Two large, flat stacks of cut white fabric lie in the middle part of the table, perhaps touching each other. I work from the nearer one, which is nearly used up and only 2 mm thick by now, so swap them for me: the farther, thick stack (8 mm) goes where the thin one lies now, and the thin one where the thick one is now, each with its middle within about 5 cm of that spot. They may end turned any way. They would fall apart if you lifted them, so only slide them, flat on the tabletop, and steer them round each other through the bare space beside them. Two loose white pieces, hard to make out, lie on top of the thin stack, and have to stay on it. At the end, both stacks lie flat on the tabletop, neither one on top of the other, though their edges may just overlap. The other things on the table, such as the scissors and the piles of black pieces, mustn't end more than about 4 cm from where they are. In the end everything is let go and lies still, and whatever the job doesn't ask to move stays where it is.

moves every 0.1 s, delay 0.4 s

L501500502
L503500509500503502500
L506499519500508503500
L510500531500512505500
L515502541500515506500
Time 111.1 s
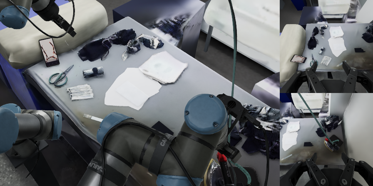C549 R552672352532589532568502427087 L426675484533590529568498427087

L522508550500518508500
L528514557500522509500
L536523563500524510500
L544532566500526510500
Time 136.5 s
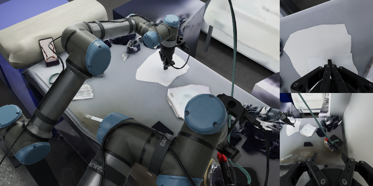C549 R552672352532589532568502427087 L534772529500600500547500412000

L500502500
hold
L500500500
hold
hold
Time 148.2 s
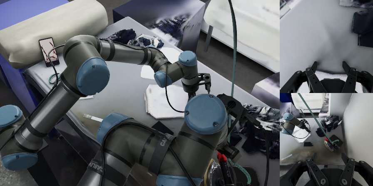C549 R552672352532589532568502427087 L566775470524597498493500400087

L484498499500504500500
L484498499500504500500
L484498500500503500500
L484498500500503499500
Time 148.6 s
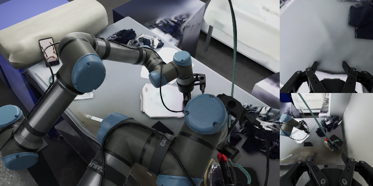C549 R552672352532589532568502427087 L561776469524597497489500401087

L484498500500503499500
L484498499500504500500
L484498500500503500500
L484498500500504500500
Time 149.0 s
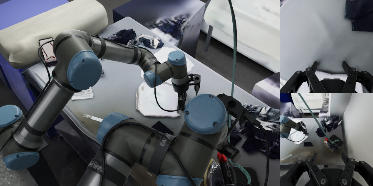C549 R552672352532589532568502427087 L554775469524597496484500401087

L484499501500503499500
L484499500500504500500
L483499500500503500500
L484498500500504500500
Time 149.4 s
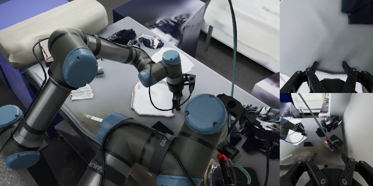C549 R552672352532589532568502427087 L548775469523597495479500402087

L484498501500504499500
L485498501500504499500
L484499501500504500500
L484499501500504500500
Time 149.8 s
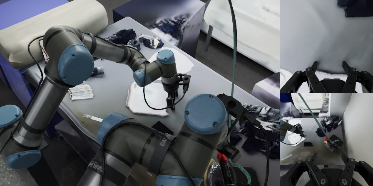C549 R552672352532589532568502427087 L542776469523597494475500403087

L483499502500504500500
L484498502500504500500
L484498502500504500500
L484498501500504500500
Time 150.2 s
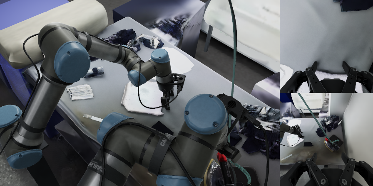C549 R552672352532589532568502427087 L537775469523597493471500404087

L483499501500504499500
L484499501500504499500
L484499502500504500500
L485498503500504500500
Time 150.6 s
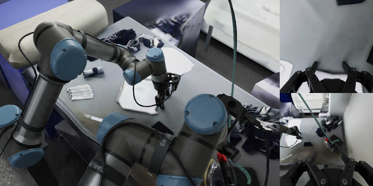C549 R552672352532589532568502427087 L530775470522597492465500406087

L484498503500504500500
L484499503500504500500
L484499503500505500500
L484499503500505500500
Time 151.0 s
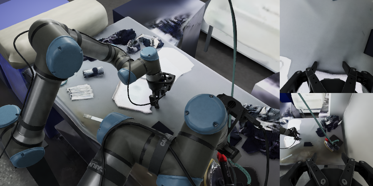C549 R552672352532589532568502427087 L524775471522597490461500408087

L484499503500505499500
L484499503500504499500
L492484501
L500469498
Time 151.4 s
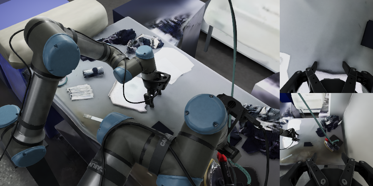C549 R552672352532589532568502427087 L519775472521597489456500410087

L504448498
L503438498
L501431500
L501432499
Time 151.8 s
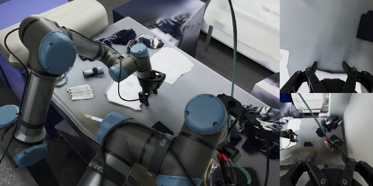C549 R552672352532589532568502427087 L514773473521597488452500412087

L501456499
L501480499
hold
hold
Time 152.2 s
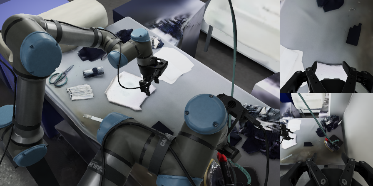C549 R552672352532589532568502427087 L515754473521597488452500412087

hold
hold
hold
hold
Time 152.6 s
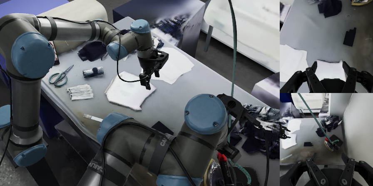C549 R552672352532589532568502427087 L515743473522597488452500412087

hold
hold
hold
hold
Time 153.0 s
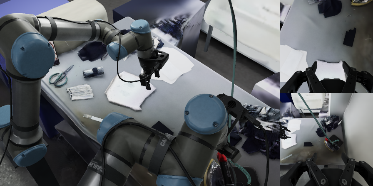C549 R552672352532589532568502427087 L515743473522597488452500412087

hold
hold
hold
hold
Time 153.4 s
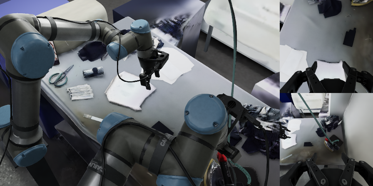C549 R552672352532589532568502427087 L515743472522597488452500412087

done
